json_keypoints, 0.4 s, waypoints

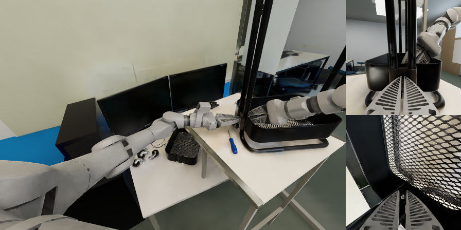R 646 -173 108, 49 61 -63, -70 -16 -69, 15. L 641 -127 105, 22 -97 -7, -98 -22 -1, 3. Base. Head 13 36. Camera 45 35 548, 79 22 -58, 20 -98 -9
{"right": {"points": [587.4, -245.8, 183.8, 658.0, -170.3, 120.5, 633.4, -175.8, 96.2]}, "left": {"points": [615.2, -10.6, 113.4, 630.4, -129.9, 104.6, 652.6, -124.9, 104.8]}, "base": [0.0, 0.0, 0.000], "head": [0.222, 0.633]}

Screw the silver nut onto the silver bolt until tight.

{"right": {"points": [586.7, -245.3, 182.2, 652.2, -171.0, 113.7, 637.2, -174.4, 99.0]}, "left": {"points": [614.7, -10.6, 113.8, 629.5, -130.0, 105.4, 652.8, -124.7, 105.4]}, "base": [-0.1, 0.0, 0.000], "head": [0.224, 0.634]}
